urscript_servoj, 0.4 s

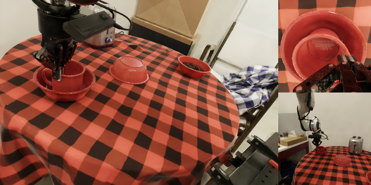R joints 7 40 21 -101 -24 138 8, 600 292 78, 3 -1 -100, -56 83 -3, 5. Camera 186 419 349, 57 -60 -55, -59 -77 24
servoj([0.1184, 0.6938, 0.3728, -1.7562, -0.4225, 2.4103, 0.1340])
rq_move(242)

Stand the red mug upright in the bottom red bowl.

servoj([0.1168, 0.6885, 0.3734, -1.7660, -0.4230, 2.4140, 0.1352])
rq_move(174)
